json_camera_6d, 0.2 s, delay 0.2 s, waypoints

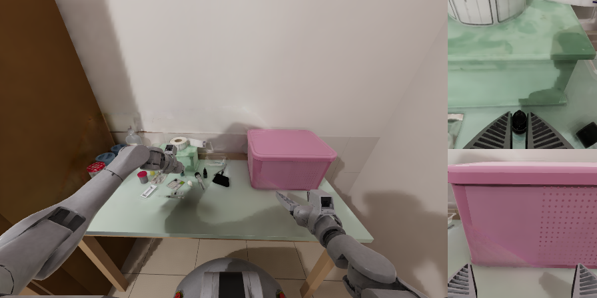R 284 187 629, 1 -18 98, 100 0 -1, 118. L -246 119 881, 5 25 97, 100 3 -6, 17. Base. Camera 597, 0 -86 -50
{"right": {"position": [0.284, 0.187, 0.629], "rotation": [-0.004, -0.984, -0.179, 1.000, -0.003, -0.006], "gripper": 0.118}, "left": {"position": [-0.246, 0.119, 0.881], "rotation": [0.047, -0.966, 0.253, 0.998, 0.033, -0.058], "gripper": 0.017}, "base": [0.000, 0.000, 0.000]}

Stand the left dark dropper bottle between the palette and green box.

{"right": {"position": [0.284, 0.186, 0.630], "rotation": [-0.005, -0.985, -0.174, 1.000, -0.004, -0.008], "gripper": 0.118}, "left": {"position": [-0.246, 0.120, 0.882], "rotation": [0.048, -0.967, 0.251, 0.998, 0.035, -0.057], "gripper": 0.040}, "base": [0.000, 0.001, 0.000]}
